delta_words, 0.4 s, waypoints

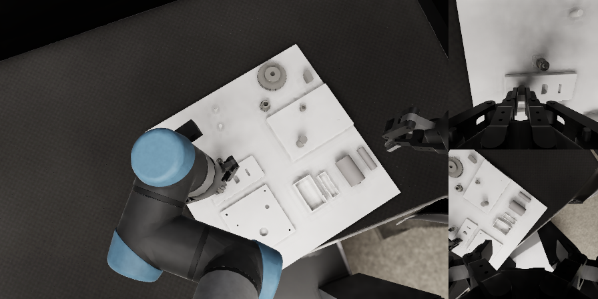R 269 534 103, -1 100 -3, 93 0 -37, 85. L -15 788 92, 23 97 -2, 82 -18 54, 9. Camera 833, 0 98 21, 100 0 0

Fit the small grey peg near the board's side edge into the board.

R right 0 L right 3 down 2 away 1 tipleft 7 close 9
